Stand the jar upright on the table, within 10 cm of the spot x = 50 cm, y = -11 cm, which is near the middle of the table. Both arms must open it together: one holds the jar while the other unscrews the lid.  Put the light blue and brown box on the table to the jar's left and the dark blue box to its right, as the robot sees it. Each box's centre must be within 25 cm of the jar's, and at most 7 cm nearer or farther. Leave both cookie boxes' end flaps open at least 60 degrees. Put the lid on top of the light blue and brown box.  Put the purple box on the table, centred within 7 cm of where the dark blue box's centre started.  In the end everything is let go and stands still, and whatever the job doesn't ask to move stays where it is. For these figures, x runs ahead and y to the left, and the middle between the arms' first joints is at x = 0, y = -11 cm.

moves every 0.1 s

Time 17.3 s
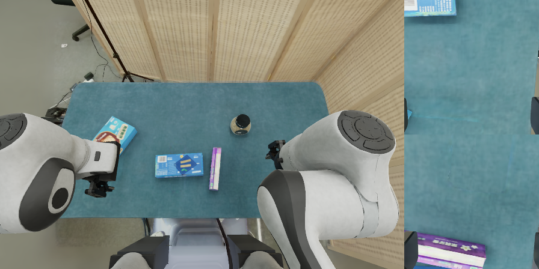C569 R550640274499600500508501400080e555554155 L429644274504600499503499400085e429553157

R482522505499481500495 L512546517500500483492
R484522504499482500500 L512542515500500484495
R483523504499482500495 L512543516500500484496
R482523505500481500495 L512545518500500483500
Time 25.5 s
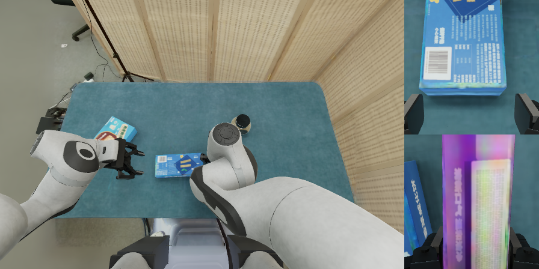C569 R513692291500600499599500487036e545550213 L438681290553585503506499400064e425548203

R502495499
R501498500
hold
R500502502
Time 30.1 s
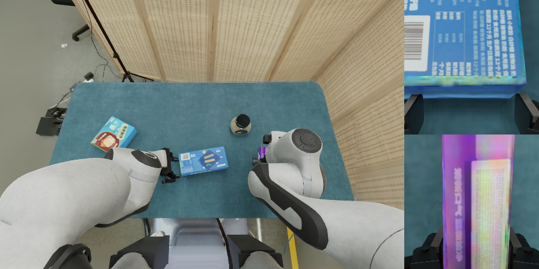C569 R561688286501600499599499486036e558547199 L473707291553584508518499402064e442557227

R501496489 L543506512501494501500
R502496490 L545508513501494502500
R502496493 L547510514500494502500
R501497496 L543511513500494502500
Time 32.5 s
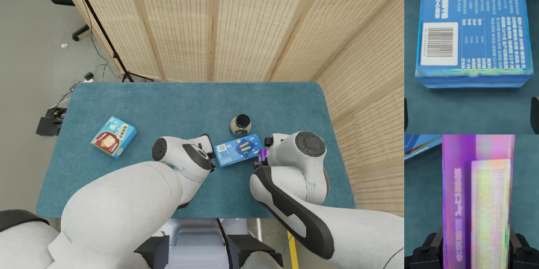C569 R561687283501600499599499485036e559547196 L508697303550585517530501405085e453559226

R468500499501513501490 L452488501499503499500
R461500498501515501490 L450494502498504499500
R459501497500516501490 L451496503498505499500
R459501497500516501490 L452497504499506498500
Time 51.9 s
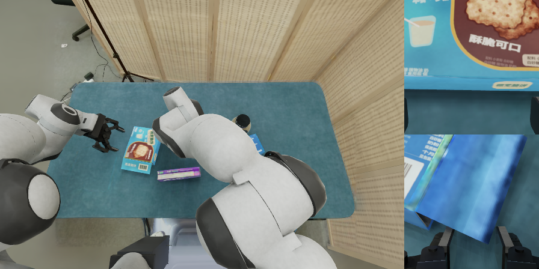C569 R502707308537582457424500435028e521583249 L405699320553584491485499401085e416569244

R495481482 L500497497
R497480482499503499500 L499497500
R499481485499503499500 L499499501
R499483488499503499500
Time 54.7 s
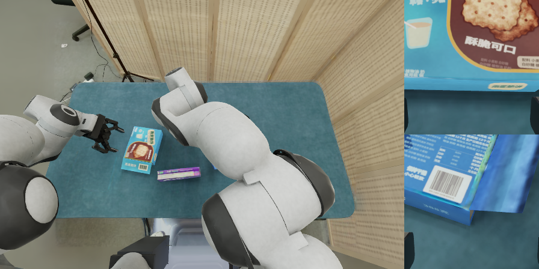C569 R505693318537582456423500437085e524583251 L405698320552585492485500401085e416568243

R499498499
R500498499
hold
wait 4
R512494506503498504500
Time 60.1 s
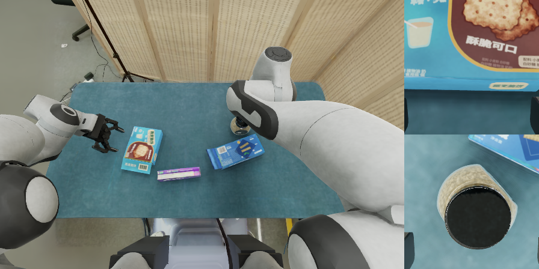C569 R547677342499600500428500431085e550561236 L405698320552585492485500401085e416568244

R495534501500518499500
R495544501500511499500
R496542501499506499500
R497537501499504499500
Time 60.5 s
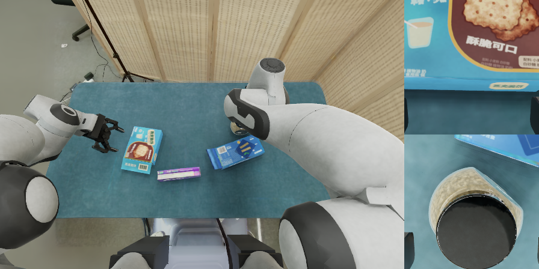C569 R546687342499600500421499438085e549563240 L405698320552585492485500401085e416568244

R497526502500504499500
R496517503500503499500
R496510503500503499500
R496506503
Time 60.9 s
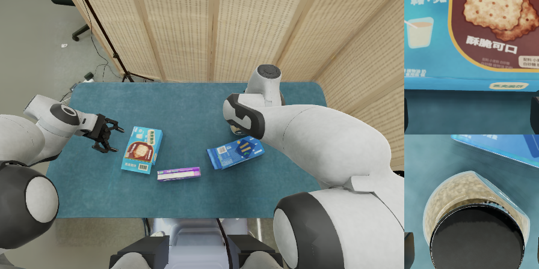C569 R547692342499600499421499439085e549566242 L405698320552585492485500401085e416568244

R496504503
R496503503
R496503503
R496503503
R496503503
R496503503
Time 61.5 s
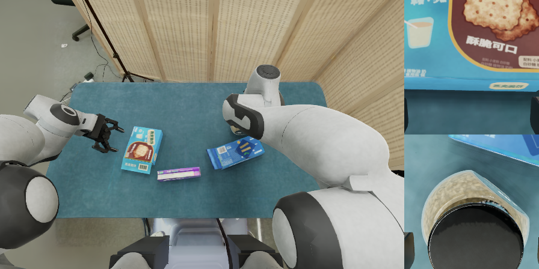C569 R546693342499600500420499440085e548566243 L405698320552585492485500401085e416568244

R497502503
R499501503
R500500503500500500460
R501499503500500500460
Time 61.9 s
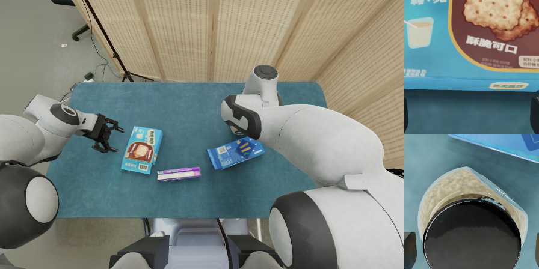C569 R545693342500600500419500441077e548566243 L405698320552585492485500401085e416568244

R501499502500500500460
R501500500500500500460
R500500499500500500460
R500500499500500500460
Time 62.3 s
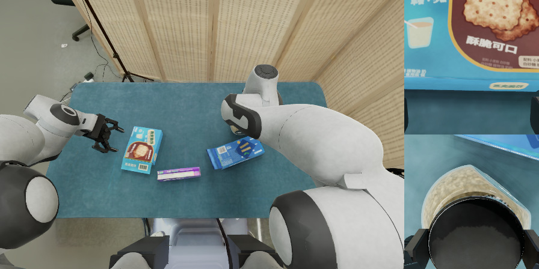C569 R545693343500600500419500441062e548566243 L405698320552585492485500401085e416568244

R500500499500500500460
R500500499500500500460
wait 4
R500488499
R500476499
R500464499
R500453498
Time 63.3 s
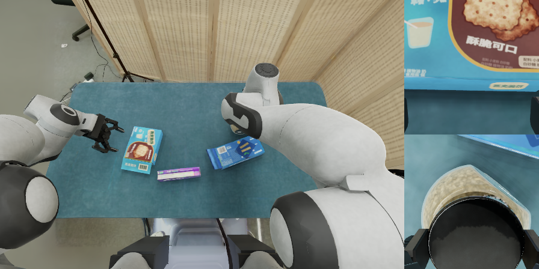C569 R545691343500600500419500441062e548566242 L405698320552585492485500401085e416568244

R500445497
R501443496
R502455495
R502469495
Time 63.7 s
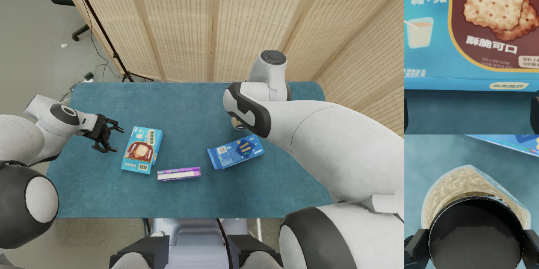C569 R545679344499600501419499441062e549562238 L405698320552585492485500401085e416568244

R503482495
R503489495
R503491495
R503491496
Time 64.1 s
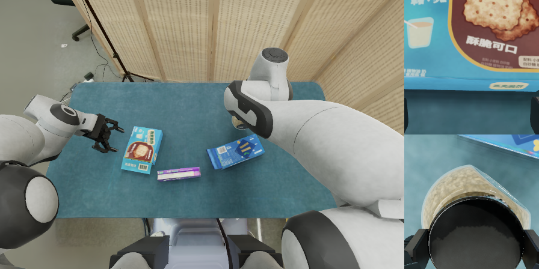C569 R545678343499600501419499441062e549561237 L405698320552585492485500401085e416568244

R502490496
R501491497
R500493498
R500496499
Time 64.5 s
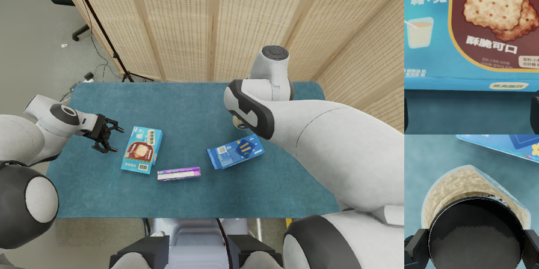C569 R545675343500600500419500441062e549560235 L405698320552585492485500401085e416568244

hold
R500502499
R500503499
R500503499
R500503499
R500502500
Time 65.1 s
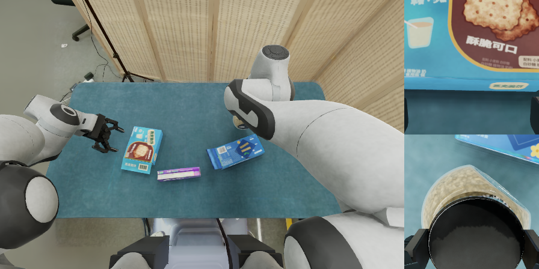C569 R545675342500600500419500441062e549560235 L405698320552585492485500401085e416568244

hold
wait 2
R485500498 L509499500499499497500
R471499495500499500490 L518498500499499495500
R458499493 L525498500499498493500
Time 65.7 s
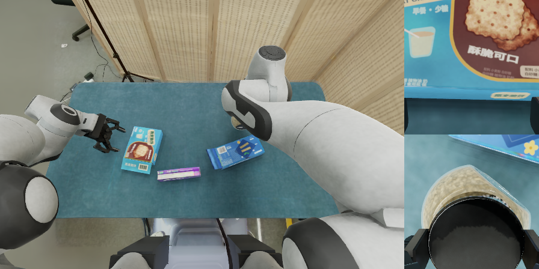C569 R542675342500600500420500441062e548560235 L408698320555583492486500401085e416568244

R450498490500498500490 L529498500499498493500
R449497489 L530498498499497493500
R451496488 L530499496498497493500
R454496487501498501490 L530499495498497492500
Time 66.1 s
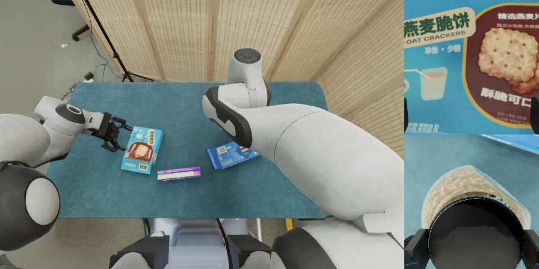C569 R526675339500600499421500439062e544560234 L417697321562578492487501401085e417568244

R456496486 L530498494498497492500
R457497485 L529498494498496492500
R458499483 L529499494498496493500
R457501481501499500490 L529499493498497493500
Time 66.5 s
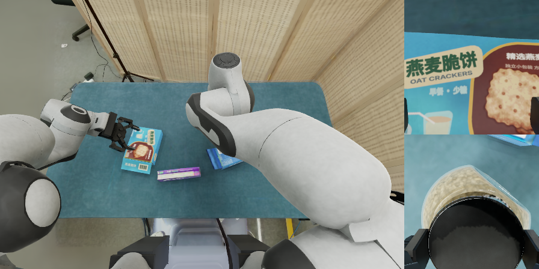C569 R512676335500600499422500438062e541560233 L426696321569572493490501401085e417568244

R458502481 L529499493498497493500
R458504480 L530499493498497492500
R459506479502499501490 L530499493498497492500
R463506480 L528500493498497493500
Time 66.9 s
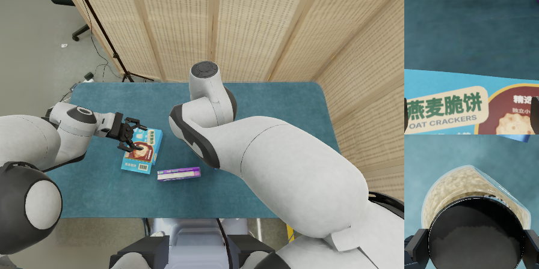C569 R499678329501600499422500437062e537560231 L436694321575566494492500400085e418568244

R465510478501498501490 L527502493499497493500
R467513476 L528503493499497493500
R467516475 L528504493499497492500
R475524480 L533505492499497491500
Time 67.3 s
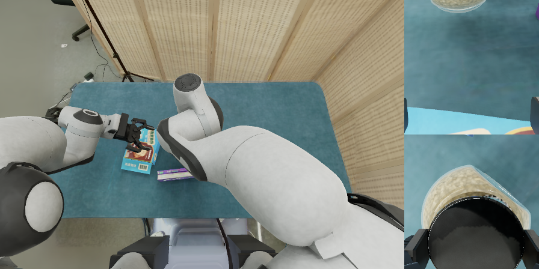C569 R489681322501600498423500436062e535560230 L444694321579561496495501400085e418568244

R483532486 L537506493498496490500
R492531495 L538508493498496490500
R498527501 L535510493498497491500
R499521504 L529511493498498492500
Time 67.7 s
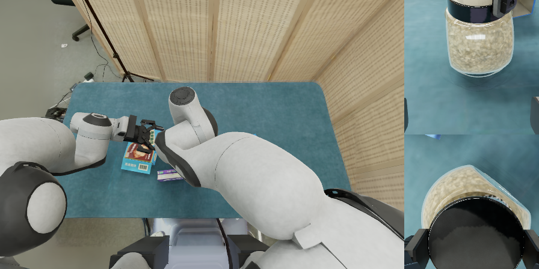C569 R485690317501600498424500436062e532561232 L456693320586551499498501400085e419569245

R499513505 L523510494499498493500
R499508506 L518510494499498495500
R499505505 L514509495499498496500
R499504505 L512509494498498497500
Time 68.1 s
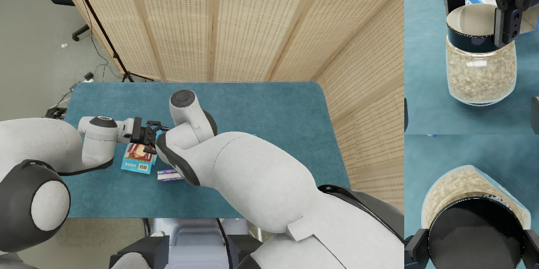C569 R485692317501600498424500436062e532562233 L462693320589546500500501400085e419570247

R499504505 L510509494498499497500
R499505505 L510509494498499497500
R499505505 L509510494498499497500
R499505505 L507510494
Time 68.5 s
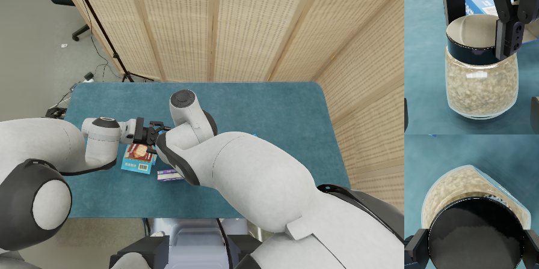C569 R485692317501600499424500436062e531563233 L465693320590543501501500400085e420571247

R499505505 L505510494
R499505505 L502509495
R499505504 L501509495
R500503503 L500509495
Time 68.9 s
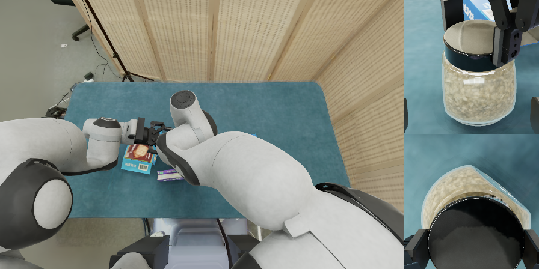C569 R485693318500600499423500436062e531563234 L466693320591542501501500400085e420571248

R500502503 L500509495
R500502502 L500509495
R500502502 L500508495
R500502502 L500507496
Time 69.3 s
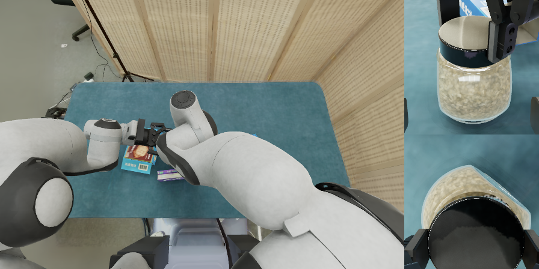C569 R485693318500600500423500436062e531563234 L466694319591542501501499400085e419572248

R500502502 L500504498
R500502501
R499502500
R499502500
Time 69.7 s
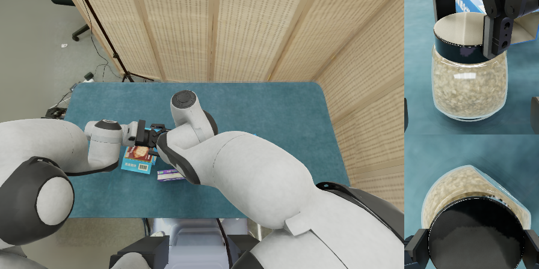C569 R485693319500600500423500436062e532563234 L466696318591541501501499400085e419572249

R499502500
R499502500
R499502500
R499502500
R499502500
R499502500
R500502500 L508505501
L517510501
